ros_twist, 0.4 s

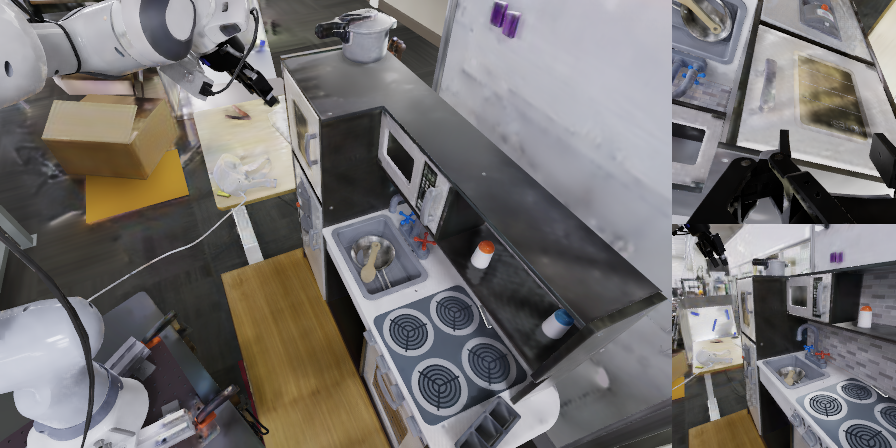R 585 151 408, 50 -1 -87, 3 100 0, 64. Camera 189 -473 816, 46 47 -75, 71 -70 0

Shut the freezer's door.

twist: {linear: {x: 0.002, y: 0.000, z: -0.002}, angular: {x: -0.01, y: 0.01, z: -0.01}}
gripper: {position: 0.089}
